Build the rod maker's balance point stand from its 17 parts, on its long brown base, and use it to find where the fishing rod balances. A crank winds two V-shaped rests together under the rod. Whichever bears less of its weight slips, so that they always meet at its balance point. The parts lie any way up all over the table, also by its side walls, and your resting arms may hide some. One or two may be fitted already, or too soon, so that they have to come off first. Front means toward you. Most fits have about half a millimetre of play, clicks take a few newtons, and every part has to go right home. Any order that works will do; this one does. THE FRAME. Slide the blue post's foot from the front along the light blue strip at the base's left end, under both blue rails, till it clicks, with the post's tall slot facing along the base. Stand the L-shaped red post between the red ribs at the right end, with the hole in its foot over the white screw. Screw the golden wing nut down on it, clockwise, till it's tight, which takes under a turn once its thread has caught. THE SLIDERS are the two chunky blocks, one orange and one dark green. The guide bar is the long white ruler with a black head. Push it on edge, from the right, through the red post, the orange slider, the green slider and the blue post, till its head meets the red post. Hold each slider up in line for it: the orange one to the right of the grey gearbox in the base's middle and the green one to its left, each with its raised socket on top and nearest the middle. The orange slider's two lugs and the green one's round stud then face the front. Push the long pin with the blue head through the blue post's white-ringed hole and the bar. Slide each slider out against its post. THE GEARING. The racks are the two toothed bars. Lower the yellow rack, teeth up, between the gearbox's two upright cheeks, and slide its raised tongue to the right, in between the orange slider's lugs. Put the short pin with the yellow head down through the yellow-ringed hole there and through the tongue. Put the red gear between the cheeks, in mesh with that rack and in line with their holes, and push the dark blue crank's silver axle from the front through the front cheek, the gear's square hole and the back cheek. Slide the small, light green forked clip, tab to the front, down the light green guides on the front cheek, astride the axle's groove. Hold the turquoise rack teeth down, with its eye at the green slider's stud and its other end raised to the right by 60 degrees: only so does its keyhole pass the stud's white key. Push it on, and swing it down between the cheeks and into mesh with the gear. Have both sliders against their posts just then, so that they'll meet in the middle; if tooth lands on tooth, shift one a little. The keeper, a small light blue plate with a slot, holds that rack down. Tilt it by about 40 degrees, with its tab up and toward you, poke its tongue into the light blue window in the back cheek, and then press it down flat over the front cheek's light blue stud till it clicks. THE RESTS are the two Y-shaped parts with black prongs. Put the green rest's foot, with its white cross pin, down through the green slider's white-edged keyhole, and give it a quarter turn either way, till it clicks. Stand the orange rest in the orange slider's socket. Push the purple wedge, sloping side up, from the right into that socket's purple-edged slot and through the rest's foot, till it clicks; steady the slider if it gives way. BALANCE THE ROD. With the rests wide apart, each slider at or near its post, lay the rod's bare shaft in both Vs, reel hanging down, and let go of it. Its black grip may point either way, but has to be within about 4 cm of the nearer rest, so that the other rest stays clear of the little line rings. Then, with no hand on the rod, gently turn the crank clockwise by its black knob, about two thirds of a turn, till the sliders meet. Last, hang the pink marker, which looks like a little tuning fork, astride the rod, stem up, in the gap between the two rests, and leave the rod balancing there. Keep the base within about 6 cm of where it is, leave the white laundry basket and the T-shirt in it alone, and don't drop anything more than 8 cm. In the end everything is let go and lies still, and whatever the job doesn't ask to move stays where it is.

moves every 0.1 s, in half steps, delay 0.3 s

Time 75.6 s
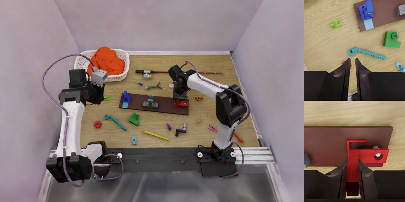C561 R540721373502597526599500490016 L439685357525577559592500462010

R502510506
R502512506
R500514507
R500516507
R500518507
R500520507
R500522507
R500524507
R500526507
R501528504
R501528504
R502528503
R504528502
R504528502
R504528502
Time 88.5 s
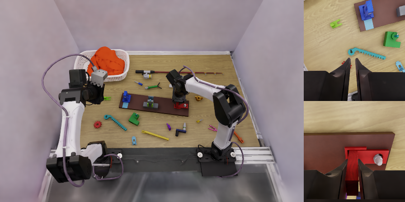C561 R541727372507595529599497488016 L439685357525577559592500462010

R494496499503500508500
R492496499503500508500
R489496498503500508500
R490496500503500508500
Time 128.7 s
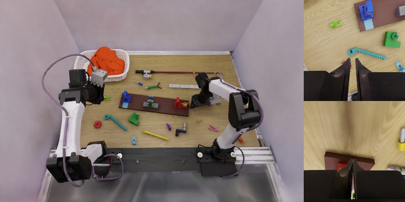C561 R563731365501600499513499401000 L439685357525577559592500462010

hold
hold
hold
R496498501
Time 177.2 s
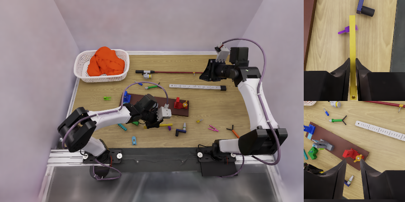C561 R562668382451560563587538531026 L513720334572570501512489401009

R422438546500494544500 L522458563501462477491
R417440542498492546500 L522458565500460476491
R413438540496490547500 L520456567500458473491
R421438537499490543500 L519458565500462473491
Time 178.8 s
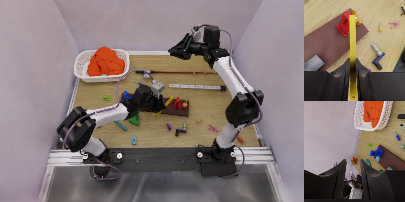C561 R520652406415525547538591519026 L521704357579545542560461430009

R469472495507494510500 L494450571492458454491
R483476497507496507500 L492448567491458453491
R489478498508496504500 L488448565490460451491
R490480497508496504500 L484448563491460450491
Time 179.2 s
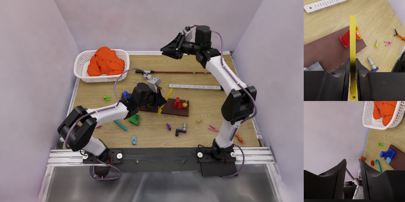C561 R512651406413522544532593517026 L521698364577535553563447443009

R490482497508496504500 L481448560491462450491
R489484495507496503500 L477446558492464447491
R491490494504496502500 L476444556493464446491
R494494495 L471440555494466443491
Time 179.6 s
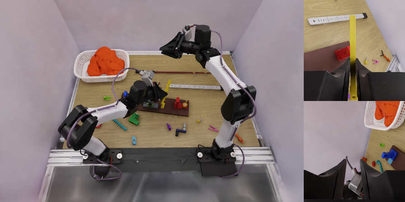C561 R512650407413520544530594518026 L521690371574523564558431457009

R498498497 L469438554494468443491
L464436550495470442491
L463436548495470442491
L461436542497472441491
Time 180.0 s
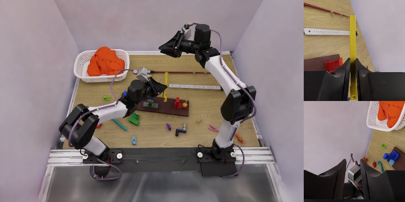C561 R511648406412518543529593520026 L520682378568510573546417469009

L459436539497474441491
L455436537499476440491
L452436536500478438491
L452436532500480438491
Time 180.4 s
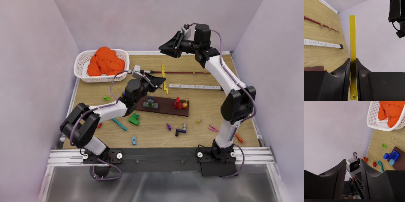C561 R511648406411518543529593520026 L517673383560497580526406477009

L453438526501482440491
L460450519504484453491
L464454516504486458491
L468460513505488462491
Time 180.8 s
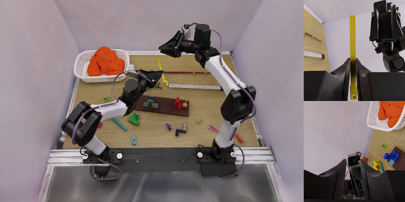C561 R511648406411518543529593521026 L513665387552486584505402481009

L472462513503490463491
L475464510504492468491
L483466507505492472491
L489466505505492477491
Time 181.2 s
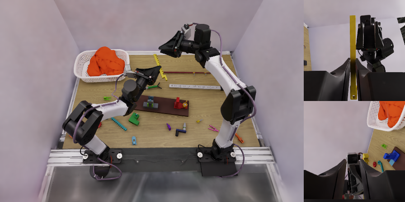C561 R511648406411518543529593521026 L510659389544478587486403482009

L493466505508492480491
L498464504509494481491
L501464502509496481491
L498470501510496486491
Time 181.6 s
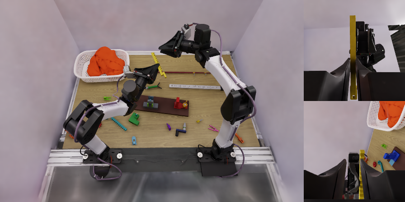C561 R511648406411518543529593520026 L508657390539475589478404483009

L495474503509496489491
L494478502509496491491
L492480503507496493491
L494480502507496493491
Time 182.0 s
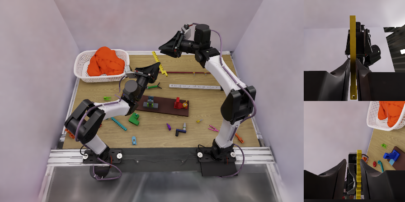C561 R511648406411518543529594520026 L509655390538473589474405482009

L494480502507496493491
L494482502508496494491
L496488501505498497491
L497494500
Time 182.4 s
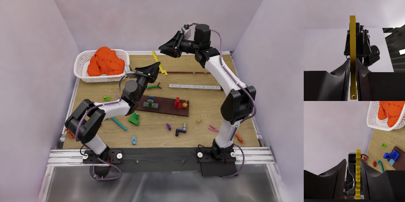C561 R511648406411518543529594520026 L509654390537472589472406481009

hold
hold
hold
hold
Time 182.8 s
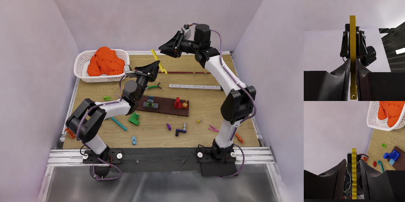C561 R511648406411518543529594520026 L509652390535469588471407479009

R484506502501502502500
R470510502
R468510503
R462514502
R465510503
R469506505506504501500
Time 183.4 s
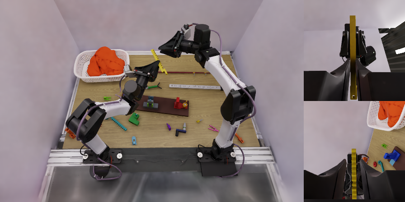C561 R509649406411519542529594519026 L509652390535469588471407479009

R469502505506504501500
R473500504506504501500
R476500505506504501500
R476498505506502501500
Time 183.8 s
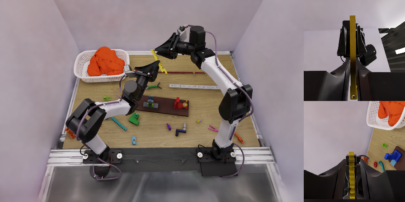C561 R505651406411519542529594519026 L509652390535469588471407479010

R475496506507502503500
R478492503507502503500
R482490503507502503500
R488488501507502503500
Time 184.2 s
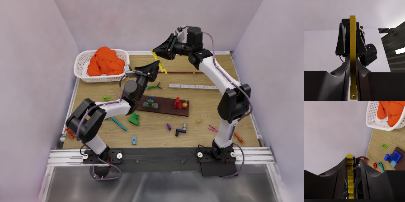C561 R503653406412520543530594518026 L509652390535469588471407479010

R490486503507502503500
R490486503507502503500
R491486501507502503500
R491488501507500503500
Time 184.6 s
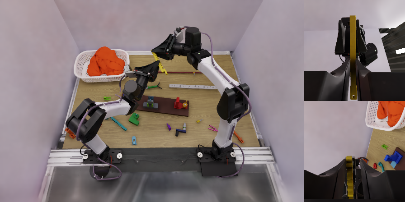C561 R502653406412521543530594517026 L509653390535469588471407479010

R493492500
R497496500
hold
hold
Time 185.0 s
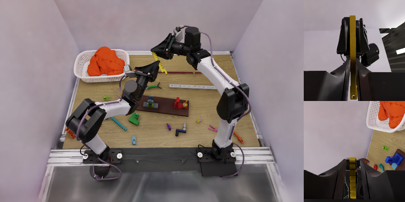C561 R501652406412519543529593520026 L509653390535470588471406479010

hold
hold
R500504500
R500504500
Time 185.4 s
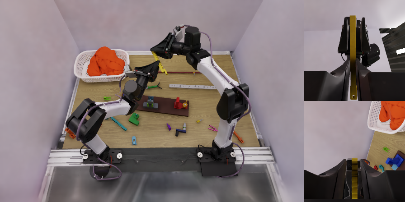C561 R501651406412518544529593521026 L509653390535470588471406479010

hold
hold
hold
R503506500
R504510502
R504510502
R504510502
R504510502
R504510502
R504510502
R504510502
R504508502
R504506502
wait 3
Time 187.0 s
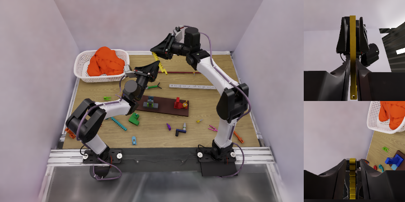C561 R501652406412518544529593520026 L509653390535470588471406479010

hold
R500498497500500500474
R502498499500500500474
R500498497500500500484
R502500499500502500491 L499496498
